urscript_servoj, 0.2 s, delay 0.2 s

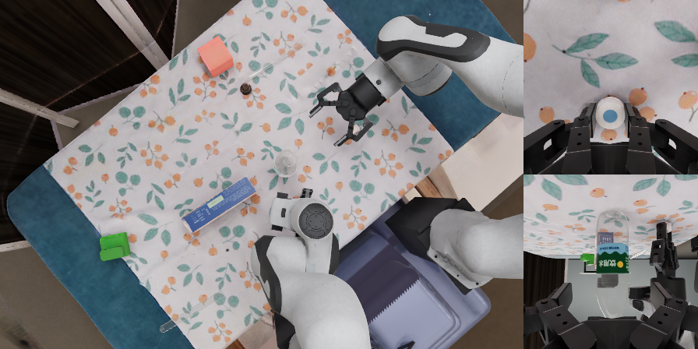R joints -41 21 29 -136 62 110 -16, 447 -132 146, -2 94 -34, -100 -2 0, 85. L joints -22 11 -10 -159 9 169 -127, 315 37 23, 0 0 -100, 66 -75 0, 30. Camera 431 82 1247, 3 -2 -100, -63 -77 0
servoj([-0.7225, 0.3700, 0.5088, -2.3677, 1.0898, 1.9145, -0.2782]) # right
rq_move(0) # right
servoj([-0.3783, 0.1844, -0.1729, -2.7690, 0.1595, 2.9487, -2.2153]) # left
rq_move(166) # left

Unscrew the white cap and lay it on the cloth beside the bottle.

servoj([-0.7225, 0.3630, 0.5088, -2.3786, 1.0911, 1.9156, -0.2789]) # right
servoj([-0.3808, 0.1897, -0.1708, -2.7644, 0.1618, 2.9484, -2.2161]) # left
rq_move(254) # left
